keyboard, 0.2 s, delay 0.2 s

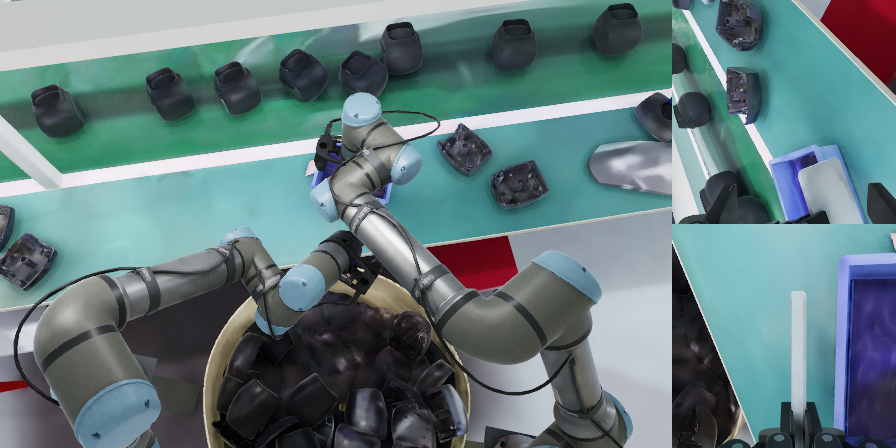R 42 1356 511, -4 98 -20, 20 21 96, 10. L 76 1271 406, 47 66 58, -42 75 -51, 84. Camera 1485, 0 95 31, 100 0 0

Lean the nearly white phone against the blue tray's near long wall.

R> f8 x10 L> a9 f2 s7 x1
